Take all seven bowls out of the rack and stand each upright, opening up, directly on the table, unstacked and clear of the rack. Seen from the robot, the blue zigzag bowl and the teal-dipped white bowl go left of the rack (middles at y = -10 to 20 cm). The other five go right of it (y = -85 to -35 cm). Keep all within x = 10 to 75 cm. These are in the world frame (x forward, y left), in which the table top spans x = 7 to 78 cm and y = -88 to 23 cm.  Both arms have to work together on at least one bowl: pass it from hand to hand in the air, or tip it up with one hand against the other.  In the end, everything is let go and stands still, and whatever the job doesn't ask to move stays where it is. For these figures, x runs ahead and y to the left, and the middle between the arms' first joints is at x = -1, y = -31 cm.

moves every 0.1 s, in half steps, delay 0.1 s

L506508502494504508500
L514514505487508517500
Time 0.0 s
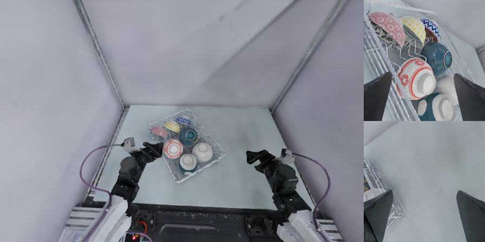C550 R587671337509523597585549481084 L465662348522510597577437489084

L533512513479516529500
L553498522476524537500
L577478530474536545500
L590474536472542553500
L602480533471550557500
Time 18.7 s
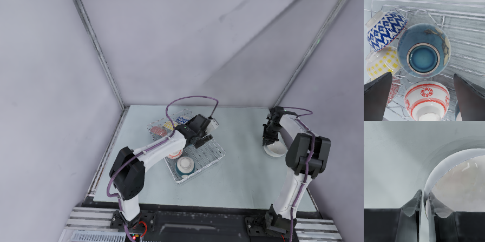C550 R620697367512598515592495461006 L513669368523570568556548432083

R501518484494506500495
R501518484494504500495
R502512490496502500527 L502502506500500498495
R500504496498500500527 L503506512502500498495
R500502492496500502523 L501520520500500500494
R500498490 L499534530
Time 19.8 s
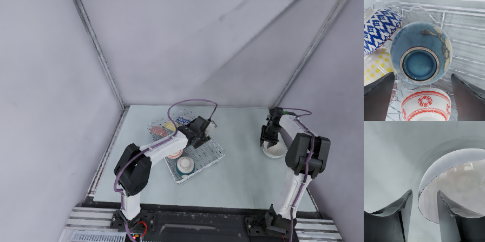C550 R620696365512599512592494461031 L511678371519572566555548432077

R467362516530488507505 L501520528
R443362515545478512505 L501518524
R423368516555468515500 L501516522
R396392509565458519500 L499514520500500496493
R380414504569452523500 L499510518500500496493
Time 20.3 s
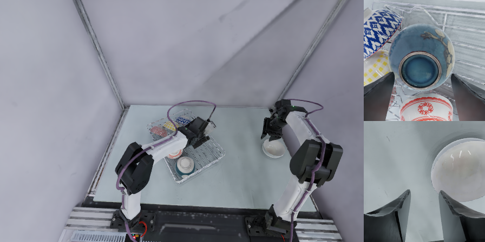C550 R612677366505594534595506469036 L511679373520572567555548432075

R370424504575446525500 L499508518500500496491
R364418512583444526500 L499508516
R361410516591442526505 L501506516500500496494
R359404517595442526505 L501504514
R361402514595442526505 L502500510500500498494
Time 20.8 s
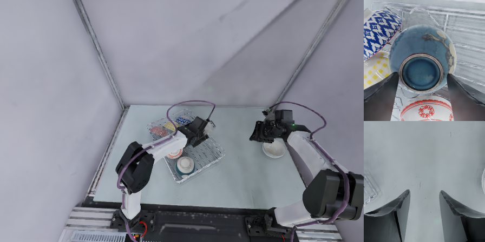C550 R589671360479573565597526503041 L511680374521571567555548432063

R364400512593442524500 L502500506
R372402508589446524500 L502500504500500500494
R378400504585448524500 L502500502498500500494
R386402499581452524500 L502500502498500500491
R392402495577454522500 L502500502498498500491
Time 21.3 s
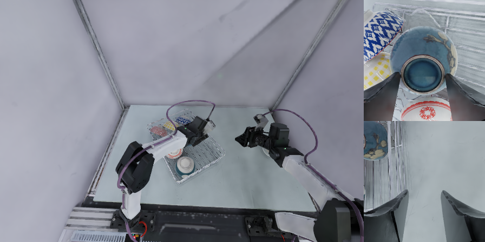C550 R568664359450537578586528542042 L511680374521571567555548432061

R397404491575456523500 L500500500498498500482
R401404487573458523500 L500498498498498500483
R407408482571460521500 L498498496498498500483
R411418480565460521500 L498498492498498502483
R415432478559462519500 L495492488496498502490
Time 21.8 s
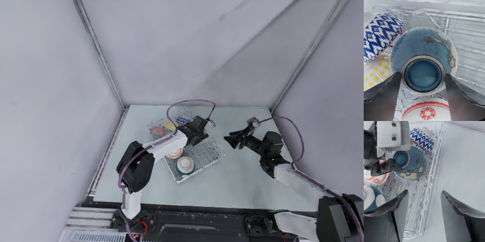C550 R551656357430504572571517568042 L511680375521571567555548432059

R419442476555464517500 L491488484494498504490
R427450475547468516500 L493464480490500502490
R437456477541472514500 L497442476488500499490
R455460480533478513500 L505410474479498485490
R465468482524484509500 L511386477477496471490
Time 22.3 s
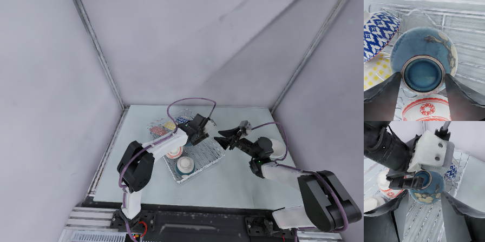C550 R539654356420484558557506582042 L512677373522576561554543427059

R479472485518488507500 L519378485468492449490
R485474485512492505500 L526384491461490434490
R491480488508494504500 L528404495448488420490
R492484490506494502500 L528422493438486411490
R492488490504494502500 L532430493432488405490
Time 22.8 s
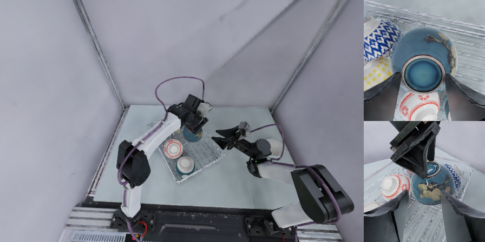C550 R537652355419479554555503583042 L513660376544577545569503428059

R494488490504494502500 L538426492431490399490
R494488492504496502500 L544414494435492395490
R496492494 L546402494439492391490
R498494496 L546394496445494394490
R500496498 L542400496447498398490
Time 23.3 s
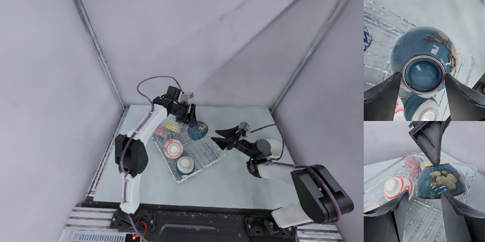C550 R536651354417478552553501585042 L513657380576560526564440452059

L538408490452500408490
L533412486458504414490
L529416483464506424490
L523408481473506429490
L519400481481506435490
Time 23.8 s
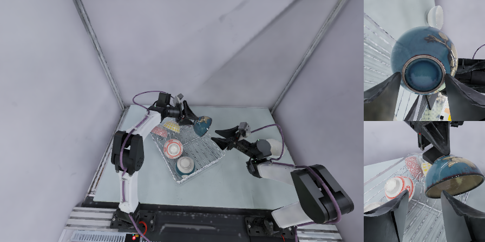C550 R536651354417478552553501585042 L516656383593529520532406486059

L513400479485506441490
L511404477488508447490
L507410478490508452490
L505422478492508458490
L505440478492506466490
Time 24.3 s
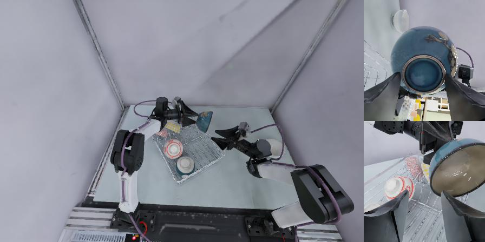C550 R536651354417477552553501585042 L517650383598509520509400500059

L503454480495506474490
L503460482499504480490
L503458482503504486490
L501456484508504490490
L501458484508504492490
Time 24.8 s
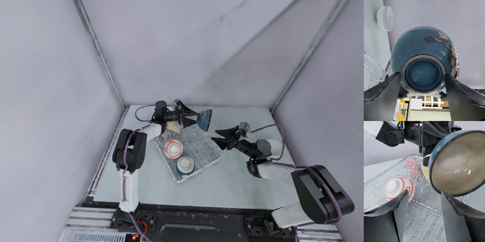C550 R536650354417477552553501585042 L517650383598502519500400507059

L501462484510504494490
L501464486508504494490
L501468486508502496490
L501472488506502496490
L502476490506500498490
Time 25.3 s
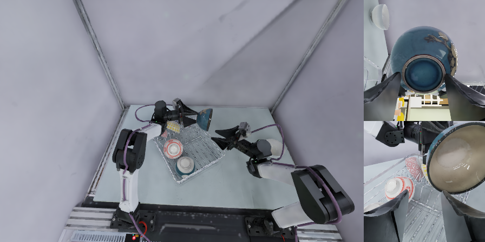C550 R536650354417477552553501585042 L517648382598499518498400505059

L502476492
L502478494
L500480496
L500486498
L500496500
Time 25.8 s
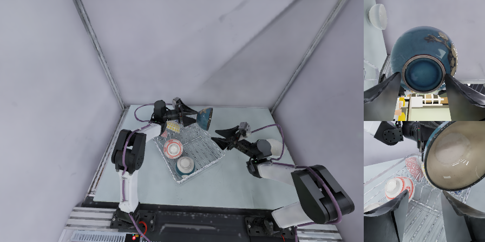C550 R536650354417477552553501585042 L517645381598498518497400503059

L502504502
L502506504
L502508504
L502506504
L502506502
L502506502
L502506502
L502506502
L502506502
L500506502
L502506502
L500506502
R491500512498502500500 L500506502
R483498523496506500500 L500504502
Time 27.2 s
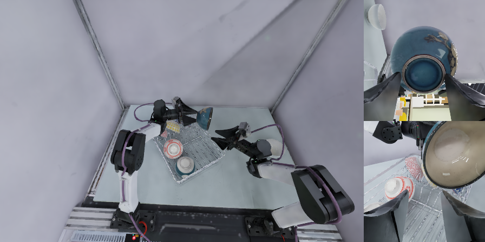C550 R536651354418478553553502584042 L517644381598498518497400502059

R460488534498508500493 L500504502
R438476543500506502493 L500504502
R426464549506504502494 L500504502
R426468551506504500500 L500504502
R444478545506504500500
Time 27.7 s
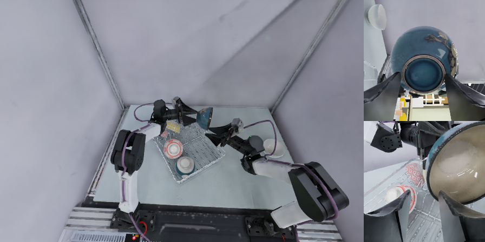C550 R526647358419477553554504584036 L517644381598498518497400503059

R460482536506502498500
R477490525504502498479
R487492521504502498480
R489492515506502498470
R488492511506500498484
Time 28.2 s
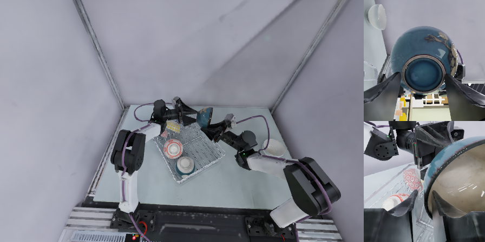C550 R522646362420477556556505583010 L517644381598498518497400503059

R486492507506498498490
R488492509504498500492
R490492508504498502492 L500500502504500500525
R492492506504498502492 L500500498504502500525
R494492500 L504500494504504500523
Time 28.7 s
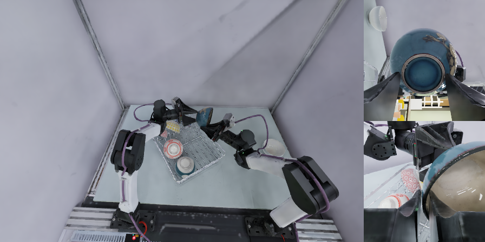C550 R521647364420479556557504582007 L517645382598498520497400503082

R494482492506496502493 L504502492
R503484488504496502493 L496506498504500504500
R515492487500498500493 L488512507504496506500
R539506480490504496493 L490518510515484515500
R561518473482510493493 L491520514523474523500
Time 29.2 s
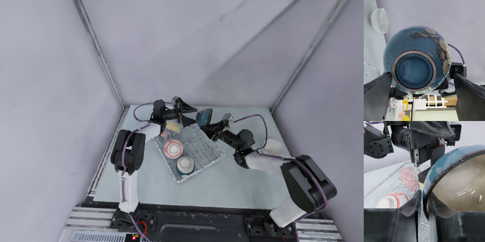C550 R522649363420482557557506582007 L516646382598499521500400497084

R590528460471520489493 L498522504538460538500
R612530457465530488493 L508516490550452552500
R618522456465536488493 L516522461561454571500
R616522457463542486493 L520534447568456585500
R614534459459544484493 L493562436567462599500
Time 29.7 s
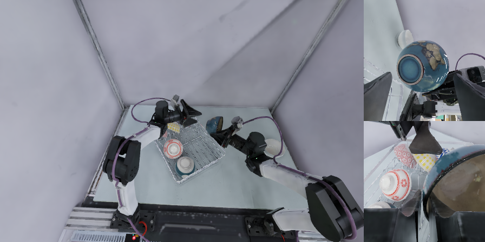C550 R537652356428500569568518571007 L522645377590511542526409469084

R614550457453544482493 L467588435561464611500
R616562455449546480493 L429602433558470619500
R620568452445546479493 L405602432556476626500
R622564450445548479493 L378596426552486632500
R626552448445548479493 L362586424550492636500
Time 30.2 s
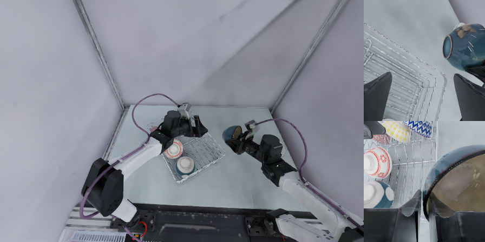C550 R557661347449531580586527544007 L519653361569537562572457446084

R632534448447552476493 L354570425548498634500
R636526446447554476493 L348558425546502630500
R643528441443558475493 L359558434538504618500
R651536435439560473493 L367562446533504607500
R657540433435562471493 L392572465522502587500
